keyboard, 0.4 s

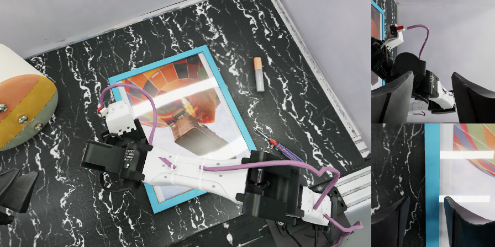R -156 709 154, -24 77 59, 93 1 37, 46. L -301 468 44, 34 0 94, -1 -100 0, 51. Camera 757, 0 96 29, 100 0 0

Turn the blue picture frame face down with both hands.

R> d3 f8 x1 L> x1
